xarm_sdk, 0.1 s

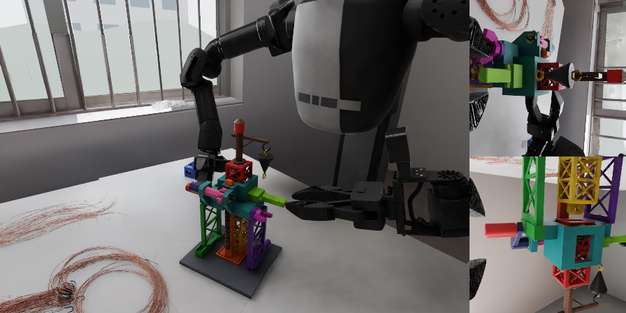R 393 -133 156, 62 75 22, -21 -11 97, 45. L 322 127 187, 36 -90 -25, -93 -37 0, 37. Camera 712 435 479, -57 -73 -38, -79 61 1
right.set_servo_cartesian([392.5, -133.4, 155.7, 77.1, 5.2, 139.5])
right.set_gripper_position(412)
left.set_servo_cartesian([321.8, 126.7, 186.8, -179.7, -75.5, -68.3])
left.set_gripper_position(340)

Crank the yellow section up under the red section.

right.set_servo_cartesian([397.0, -131.7, 151.7, 76.7, 8.1, 140.5])
right.set_gripper_position(407)
left.set_servo_cartesian([321.7, 126.7, 186.8, -179.9, -75.4, -68.1])
left.set_gripper_position(333)
